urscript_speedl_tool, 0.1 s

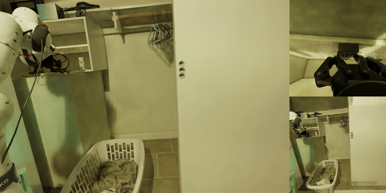R -704 -13 1188, -7 64 76, -100 0 -9, 54. Camera 833, -2 22 98, 100 9 0

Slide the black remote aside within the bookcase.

speedl(in_tool([-0.013, -0.014, -0.016, 0.00, 0.00, 0.00]), a=5)
rq_move(214)
